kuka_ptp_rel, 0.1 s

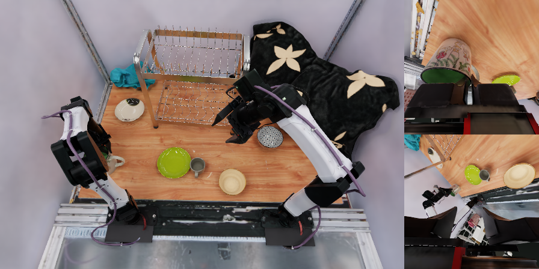R joints 42 88 110 -83 -8 84, 209 -42 316, 26 43 -86, -58 -65 -50, 66. L joints 28 98 76 -68 0 -12, 243 425 95, 0 0 -100, 65 -76 0, 7. Camera -178 7 942, 51 2 -86, 2 -100 -2

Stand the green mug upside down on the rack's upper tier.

R: GRIP(66.1)
L: PTP_REL {A1 -0.21, A2 -1.14, A3 1.59, A4 -2.50, A5 0.67, A6 -0.97}
L: GRIP(0.0)
